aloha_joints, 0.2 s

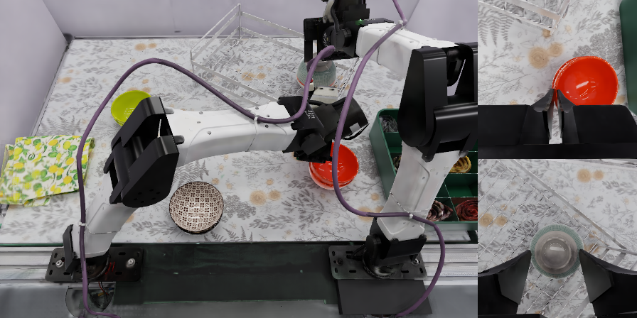R joints 8 112 85 -14 1 1, 522 -229 133, 76 9 -65, 12 -99 0, 73. L joints -69 129 111 -42 -24 -51, 235 -181 92, 55 -27 -79, -25 -96 15, 5. Camera -136 -8 706, 50 0 -87, 0 -100 0
[-1.210, 2.254, 1.934, -0.738, -0.423, -0.889, 0.06, 0.145, 1.954, 1.485, -0.236, 0.018, 0.026, 0.85]

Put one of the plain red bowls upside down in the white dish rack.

[-1.209, 2.194, 1.930, -0.735, -0.424, -0.887, 0.00, 0.142, 1.898, 1.562, -0.375, 0.016, 0.026, 0.86]
